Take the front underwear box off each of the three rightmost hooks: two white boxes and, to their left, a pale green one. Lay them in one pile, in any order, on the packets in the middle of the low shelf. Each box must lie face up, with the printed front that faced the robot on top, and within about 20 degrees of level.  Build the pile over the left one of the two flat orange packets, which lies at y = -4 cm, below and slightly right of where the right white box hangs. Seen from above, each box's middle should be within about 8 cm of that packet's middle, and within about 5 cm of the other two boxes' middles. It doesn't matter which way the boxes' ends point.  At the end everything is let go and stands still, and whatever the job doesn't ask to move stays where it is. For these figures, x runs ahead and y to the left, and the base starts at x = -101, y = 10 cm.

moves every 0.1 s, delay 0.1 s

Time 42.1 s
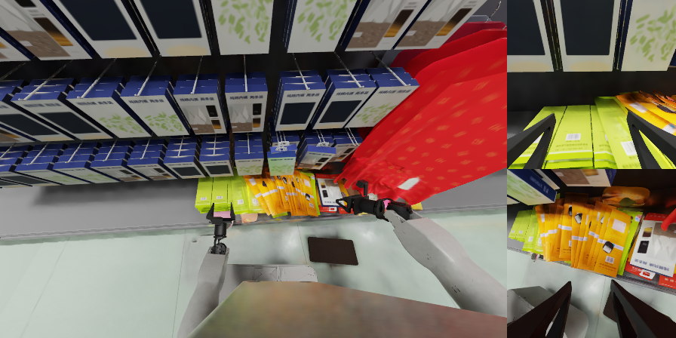C558 R602678322451572549587535536051e650614192 L461699324499486599600500501089e461648178 E500558

R498459511507477488500e540454533
R498459513507478488500e535455535
R498459516507479489500e530457536
R498458520507479489500e524462537
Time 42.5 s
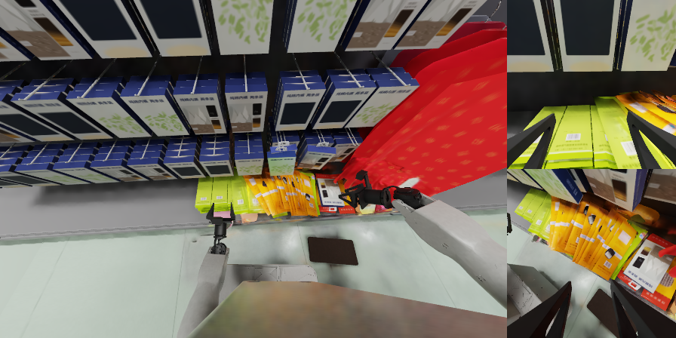C558 R599665324447575540576521561051e662600203 L461699324499486599600500501089e461648178 E500558

R499458524507481489500
R499458529508482490500
R497458530507481490500e507483537
R496459532507479490500e503489540
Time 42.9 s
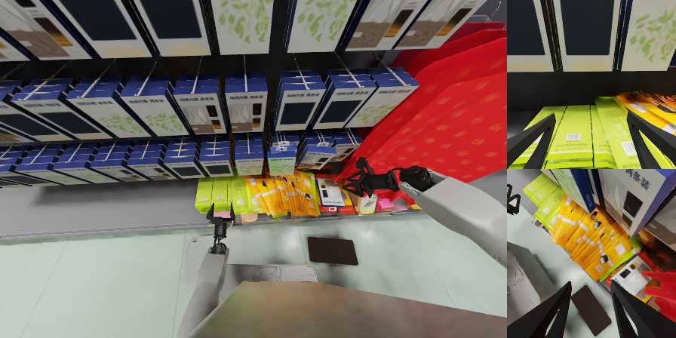C558 R597653330448579533562509578051e667591214 L461699324499486599600500501089e461648178 E500558

R496456537508477489500e499494544
R497454544509475487500e495499550 L499502500
R496453549510472486500e491503556
R496457551510471485500e488506558
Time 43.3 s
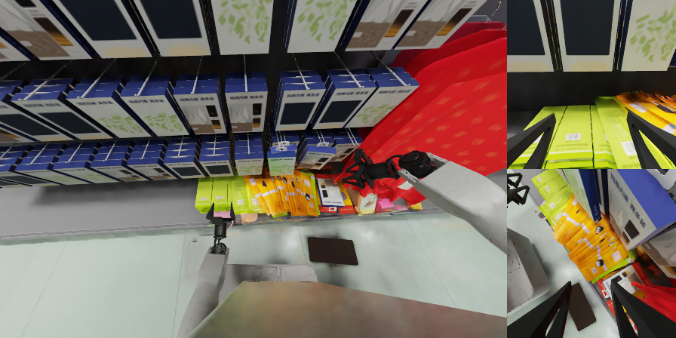C558 R596646336448581528549502587051e667590223 L461699324499486599600500501089e461648178 E500558

R497462546509474486500e488506554
R495465549510472485500e484509557
R496470543508476487500e485508551
R497473545508477487500e483509551
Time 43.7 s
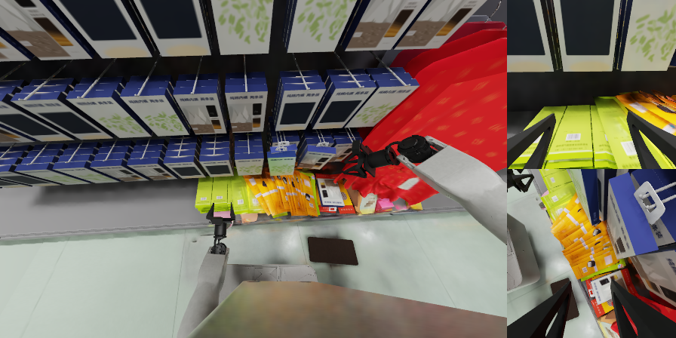C558 R595641343450583523533494594051e665591231 L461699324499486599600500501089e461648178 E500558

R497477544508478488500e482509549
R497481541507480490500e483508545
R497485536506484491500e484507539
R497488529505488494500e487505530
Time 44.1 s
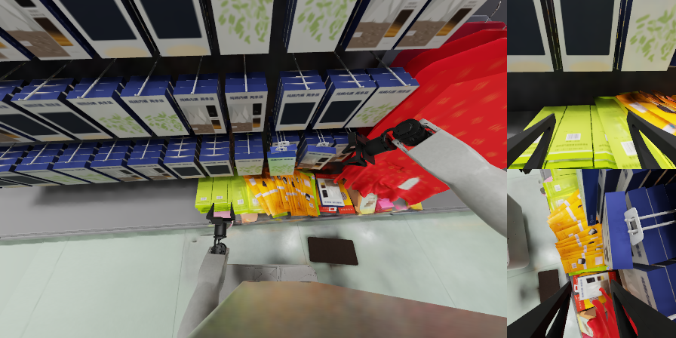C558 R594637352455587519514486598051e661593242 L461699324499486599600500501089e461648178 E500558

R497490522504492496500e490504522 L500502500
R498494515503496498500
R499499511502497499500
R500503508501496499500
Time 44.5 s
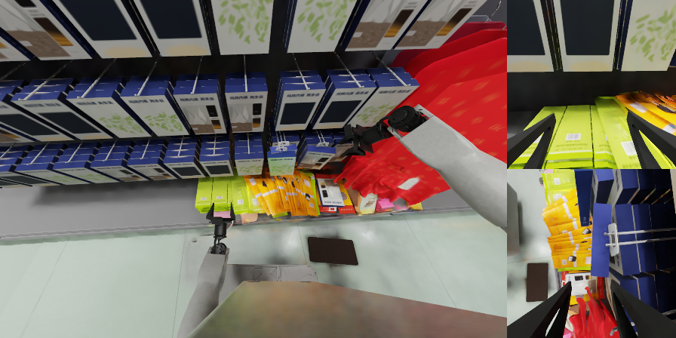C558 R593634359456588518504482598051e658594249 L461699324499486599600500501089e461648178 E500558

R500501509501497498500
R498498507
R498498505
R500500502
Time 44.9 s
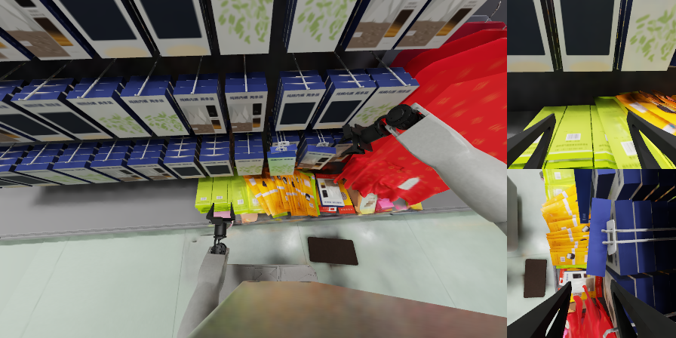C558 R593634361457589517502481598051e657595251 L461699324499486599600500501089e461648178 E500558

L500502500
L500502500
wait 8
R498508503500504500500 L500502500
R496514506500508500500
R493519506500507501500
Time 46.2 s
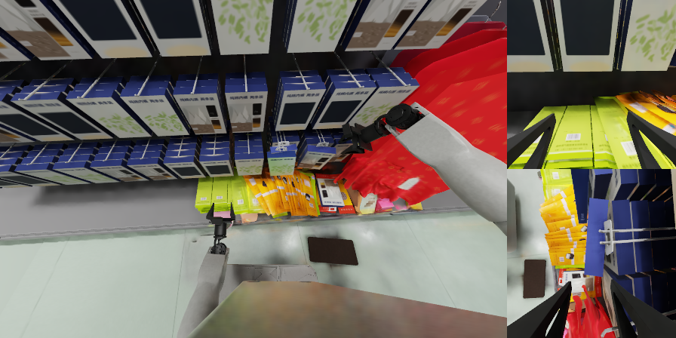C558 R593635363459589521506480598051e656596251 L461699324499486599600500501089e461648178 E500558

R491522503500503501500
R492522502
R492520502
R495514502
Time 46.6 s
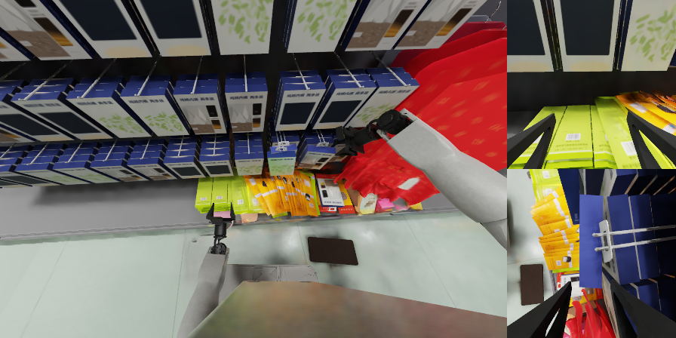C558 R590641364459588522509480598051e654599252 L461699324499486599600500501089e461648178 E500558

R496512501 L500502500
R497512501
R496512501
R495513500
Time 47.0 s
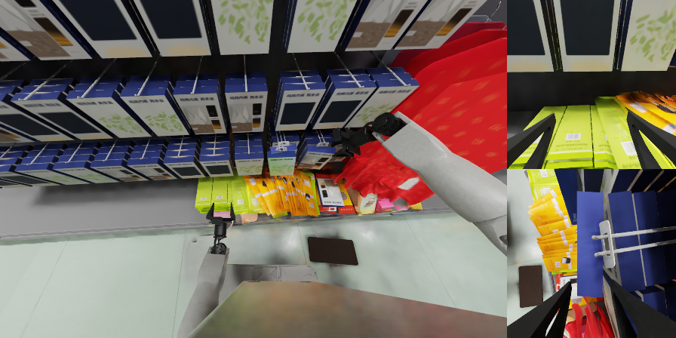C558 R589644365459588522509480598051e652600253 L461699324499486599600500501089e461648178 E500558

R496510499
R498509500
R497510500 L500502500
R497510500
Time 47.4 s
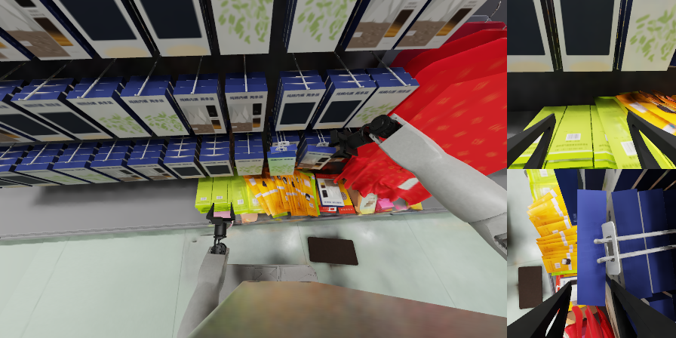C558 R588646365459588522509480598051e652601253 L461699324499486599600500501089e461648178 E500558

R497508499499500500494 L500502499
R499506499499500500494
R500504500500500500488
R500504499500501500488
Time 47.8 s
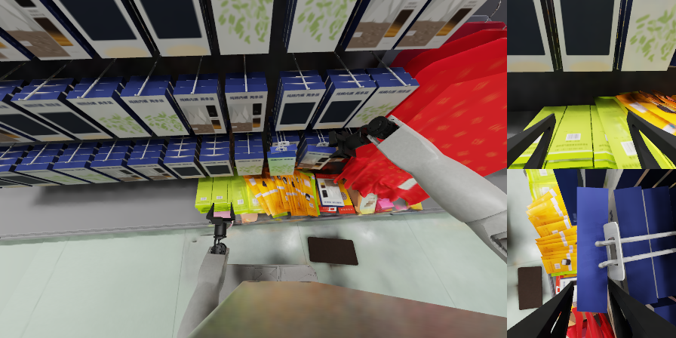C558 R588647365459588522509480598042e651602253 L461699324499486599600500501089e461648178 E500558

R499504499500501500488
R500503500500500500488
R500503499499500500488
R500502500500500500488
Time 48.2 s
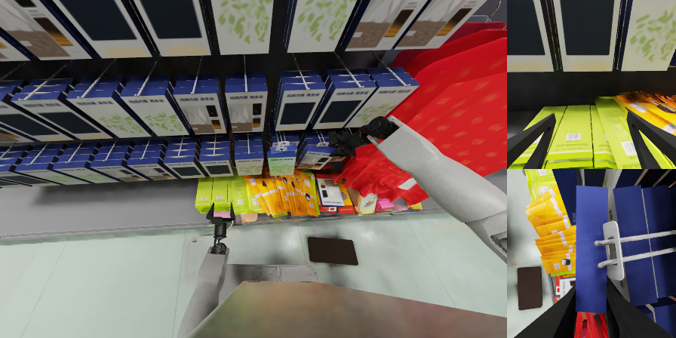C558 R588648365459588522510480598028e651602253 L461699324499486599600500501089e461648178 E500558

R499502499500500500488
R499502499500500500488 L500502500
R500503500500500500494
R500503500500500500494
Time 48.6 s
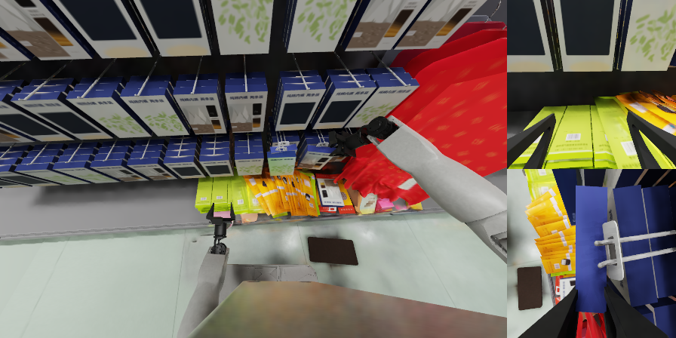C558 R588648365459588522510480598026e651602253 L461699324499486599600500501089e461648178 E500558

R500502500500500500494
R500502500500500500504
R500502500
R500502500
hold
R500502500
R500502499
R500502500
R500502500
R500502500
hold
R500502499
R500502500
R500501499
R500500498
R500499496
R500498495
R499498492
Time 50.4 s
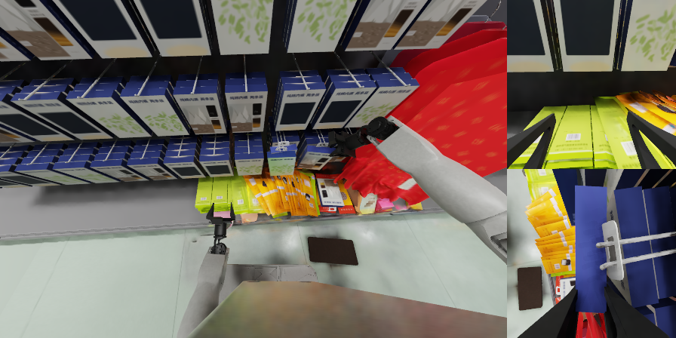C558 R587648365459589522510480597027e651602252 L461699324499486599600500501089e461648178 E500558

R499498490
R499499487
R499500482
R499501473
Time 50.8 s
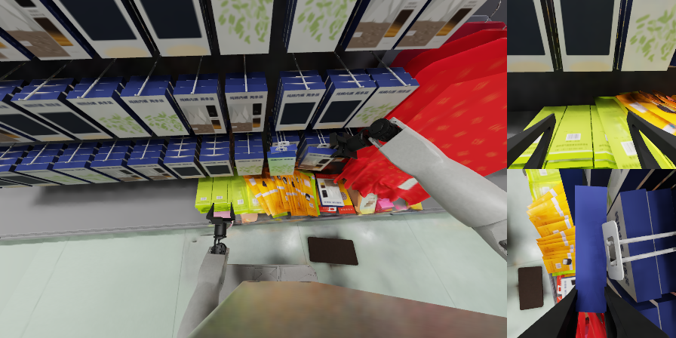C558 R588646361459588523510479597027e654601248 L461699324499486599600500501089e461648178 E500558

R499502467
R502502470500504504500
R505502481500505505500
R507504483501506506500
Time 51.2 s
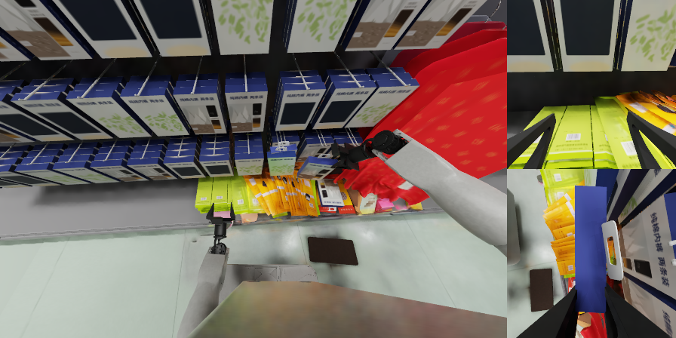C558 R587649348456587522513483598028e659598240 L461699324499486599600500501089e461648178 E500558

R504503485501506506500
R502502486500505505500
R504507483499505505500
R504505486501506505500
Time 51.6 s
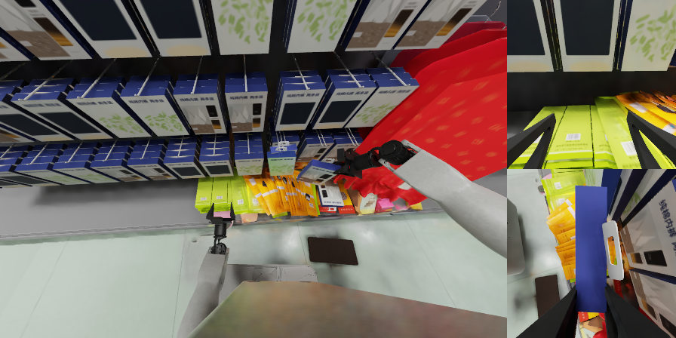C558 R588651342451584525523484596028e662596231 L461699324499486599600500501089e461648178 E500558

R504503483501506506500 L501502500
R504506482500506506500
R502504488500504504500
R503506488500504505500
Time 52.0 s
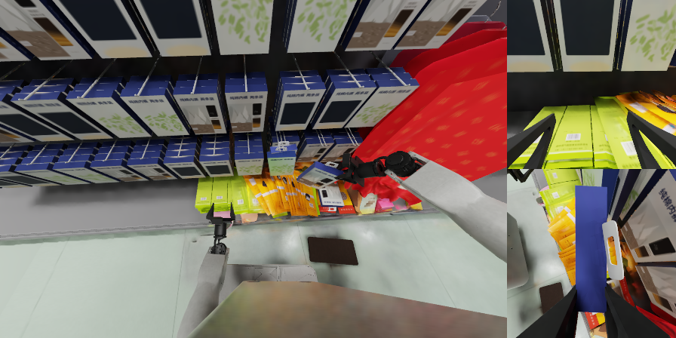C558 R590653336448580529532487594028e665593224 L461699324499486599600500501089e461648178 E500558

R502502490501505507500
R502504487501506508500
R504509484500506506500e505494480
R503510484500507507500e504496480
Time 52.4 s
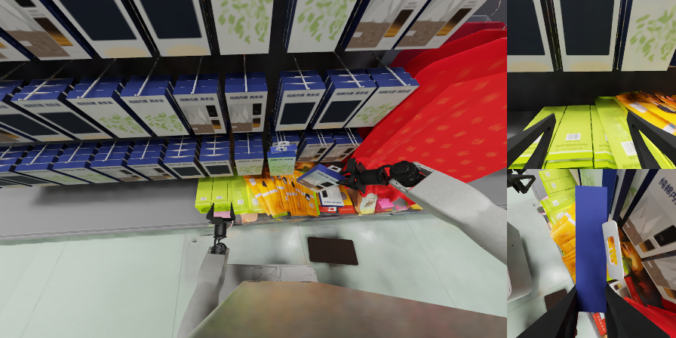C558 R591654332443575534541489591028e667590218 L461699324499486599600500501089e461648178 E500558

R502508486500507507500
R502510485500507508500
R503508488500506507500 L500502500
R504508488500506508500
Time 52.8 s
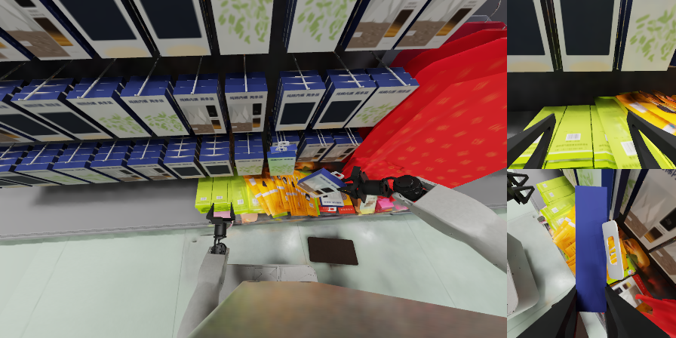C558 R592658326440569540551494586028e669588211 L461699324499486599600500501089e461648178 E500558

R502507489501506507500
R503508488501507507500
R502509487500506507500
R502511486500507509500
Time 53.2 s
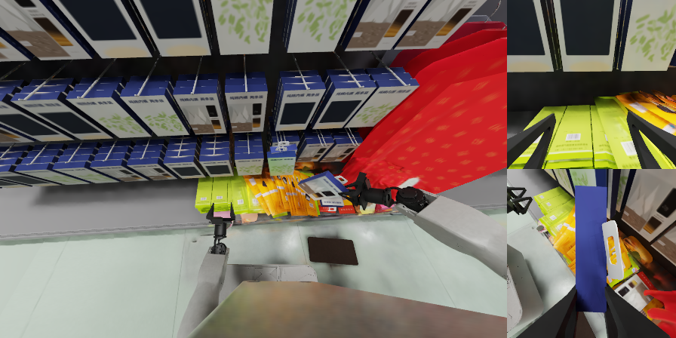C558 R594661322437563546559500581028e670585206 L461699324499486599600500501089e461648178 E500558

R503509490500506507500
R504511489501508508500
R503507492501507507500
R504511489501510510500 L500502500
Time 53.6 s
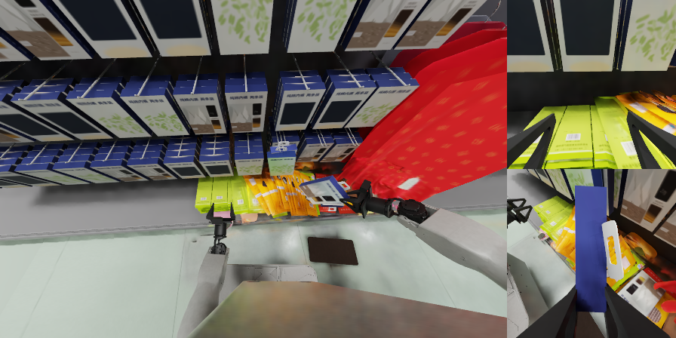C558 R596665318437557553567505574028e669585199 L461699324499486599600500501089e461648178 E500558

R505519483500512513500
R507521484501514515500
R507525481499514515500
R508522486500514515500e478531466 L500502500
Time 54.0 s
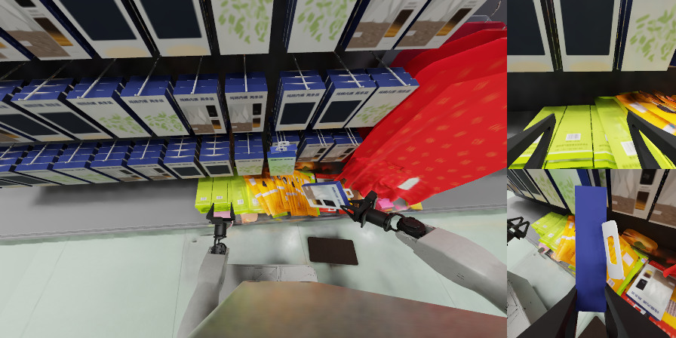C558 R598673310438547563576519562028e665591190 L461699324499486599600500501089e461648178 E500558

R507518492501514515500e476532469
R508517497502515515500
R508518499502515515500
R507519501501514515500
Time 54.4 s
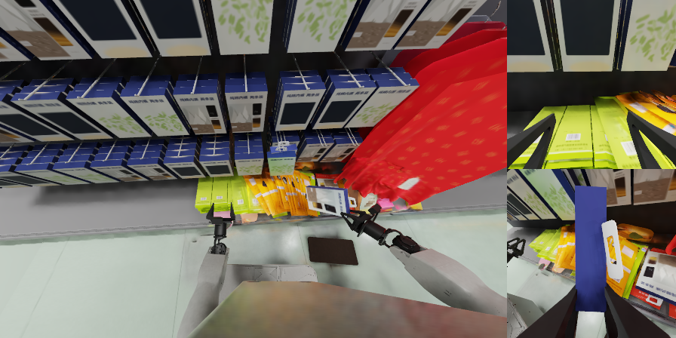C558 R602682306443535575582534546028e655602179 L461699324499486599600500501089e461648178 E500558

R507517505502514515500 L500502500
R507515508503514515500
R509514510503514515500
R508516511502514515500
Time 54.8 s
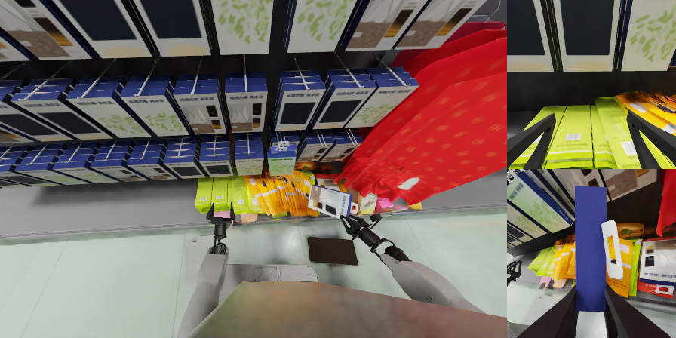C558 R605690306453525585581551530028e645613173 L461699324499486599600500501089e461648178 E500558

R508516511502514514500
R508516512502514514500
R508516513502514514500
R508516514502514514500
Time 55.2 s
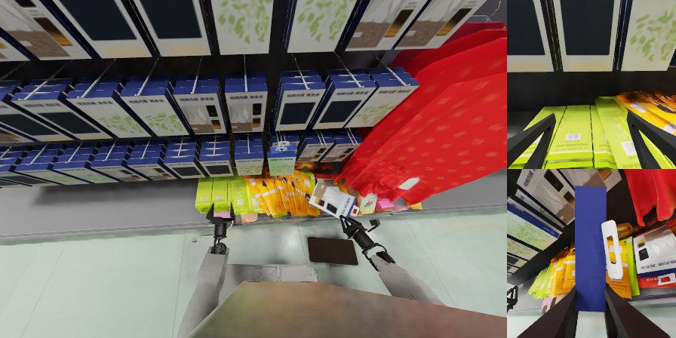C558 R609699308466518592574566514028e633623172 L461699324499486599600500501089e461648178 E500558

R508515515503514515500e463531504
R508515515503514515500e461530506
R508517516502515515500
R506517516502514514500
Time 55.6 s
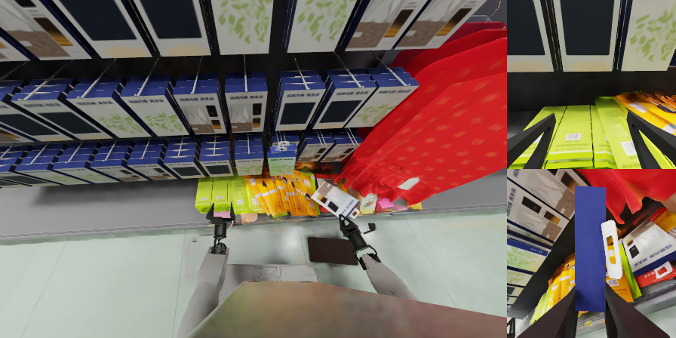C558 R613708311483513598560580500027e619633173 L461699324499486599600500501089e461648178 E500558

R507516518503514514500
R508515520503514514500
R507516521503514514500
R506516525503513514500
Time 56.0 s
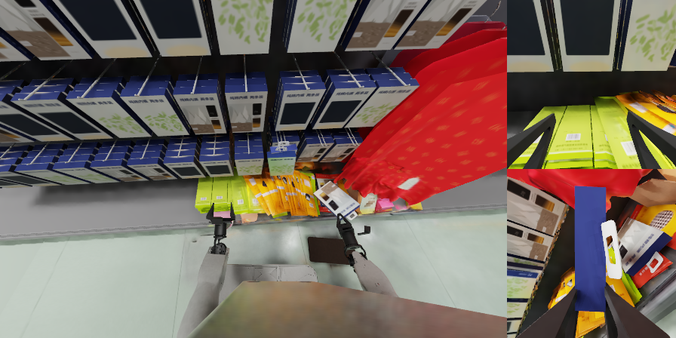C558 R616717316500512599543590490027e606641179 L461699324499486599600500501089e461648178 E500558

R506517529503514514500
R505516534503514514500
R505514537503513513500 L499502500
R502506529503508508500
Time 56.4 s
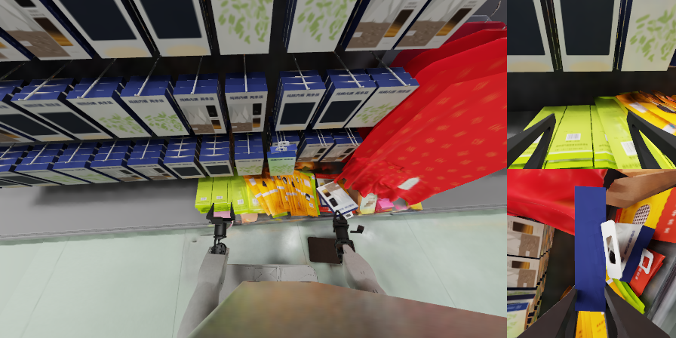C558 R618726324517513598523596483027e595648189 L461699324499486599600500501089e461648178 E500558

R502504526503507507500e481510527
R505505523503507507500
R506509521502507507500
R501504522502505505500
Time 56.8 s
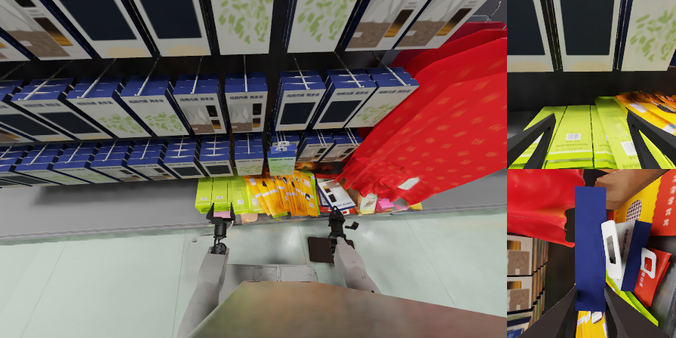C558 R620731330525515596511598481027e588651198 L461699324499486599600500501089e461648178 E500558

R500497519503503503500
R503497516503503503500
R504500512502503503500
R504499512502503502500
